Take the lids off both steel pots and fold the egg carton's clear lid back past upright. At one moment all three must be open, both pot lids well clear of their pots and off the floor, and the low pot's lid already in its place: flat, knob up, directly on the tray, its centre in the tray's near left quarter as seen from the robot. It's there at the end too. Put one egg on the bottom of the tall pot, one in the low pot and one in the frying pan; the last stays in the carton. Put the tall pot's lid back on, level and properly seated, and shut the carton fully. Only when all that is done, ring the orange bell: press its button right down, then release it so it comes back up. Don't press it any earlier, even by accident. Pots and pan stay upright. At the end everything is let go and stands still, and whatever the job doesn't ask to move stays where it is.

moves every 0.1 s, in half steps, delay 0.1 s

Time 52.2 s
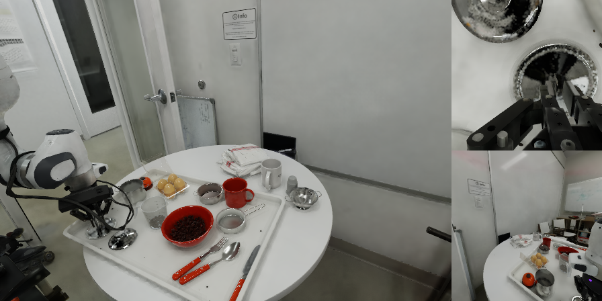C527 R376644406499600500411500455021e368481354

R500498498500500500508
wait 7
R500452498
R500406498
R520374517500504500500
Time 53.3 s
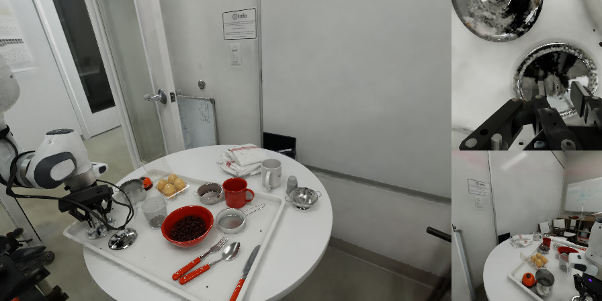C527 R376642407499600501411500455029e368479351

R541356528498510500500
R555386540496514499506
R565426545496518499506
R570464552494520497500
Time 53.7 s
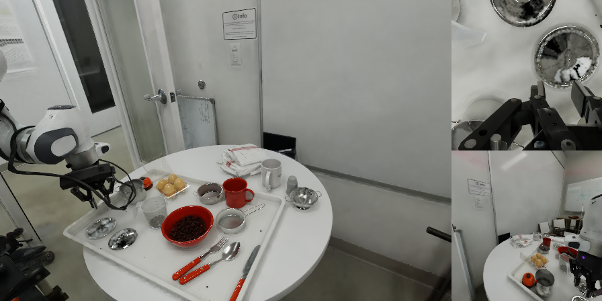C527 R383624414498600503409500459036e369471345

R551490541494516497500
R554500547494516497500
R557506556494518497500
R568508567494520497500
